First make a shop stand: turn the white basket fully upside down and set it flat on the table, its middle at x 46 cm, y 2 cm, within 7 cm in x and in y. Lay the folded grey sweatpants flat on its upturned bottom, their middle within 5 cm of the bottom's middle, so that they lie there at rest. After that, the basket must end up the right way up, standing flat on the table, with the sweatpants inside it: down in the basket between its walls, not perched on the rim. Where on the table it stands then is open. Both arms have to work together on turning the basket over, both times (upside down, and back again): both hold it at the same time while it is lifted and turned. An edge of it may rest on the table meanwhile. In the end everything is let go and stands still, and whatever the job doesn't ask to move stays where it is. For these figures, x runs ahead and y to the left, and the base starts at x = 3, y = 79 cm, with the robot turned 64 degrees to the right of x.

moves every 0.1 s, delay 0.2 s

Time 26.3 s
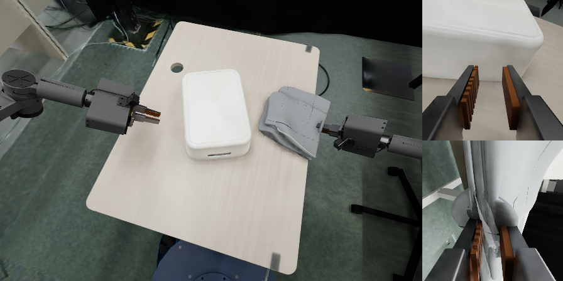C567 R583644323427547549458412521010 L463622318588547496506480402017 E500567

R482463511498500493492
R473459515499499492492
R467457518499499492492
R463456519499498493492
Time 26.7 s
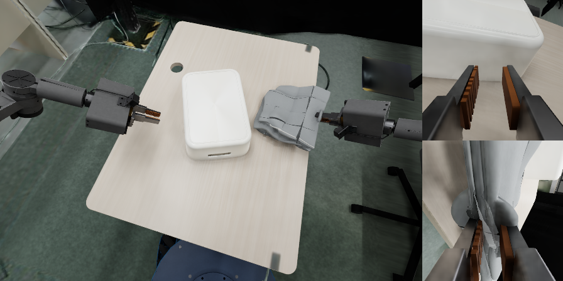C567 R576630327432556547450418527010 L463622318588547496506480402017 E500567

R460457518500496493492
R464456514500495495492
R469454511500494497492
R476450507500492498492
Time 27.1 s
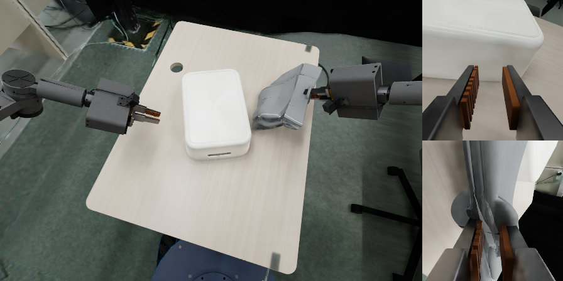C567 R562614334436563544443422528010 L463622318588547496506480402017 E500567

R480447504500491499492
R479450499500490500492
R477454496501489500492
R468463495500490500492
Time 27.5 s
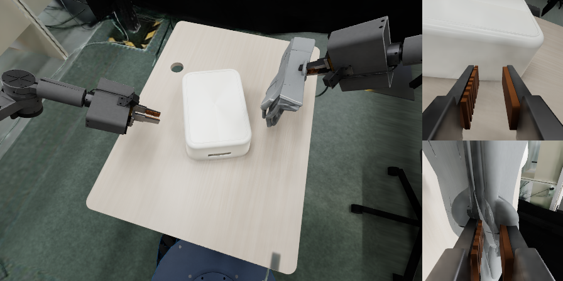C567 R551591336432565534438424520010 L463622318588547496506480402017 E500567

R461470496500490500492
R450481495500491500492
R442489496500492500492
R437495496500492500492
